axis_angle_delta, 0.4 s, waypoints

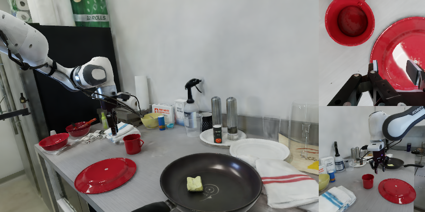R 620 143 144, -4 -11 -99, -62 -78 11, 47. Camera 206 -624 441, 66 71 -23, 70 -70 -12

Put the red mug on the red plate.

position: 7.5 -4.2 -2.0; rotation: 0.71 0.24 -0.66 28.8; gripper: 4.7
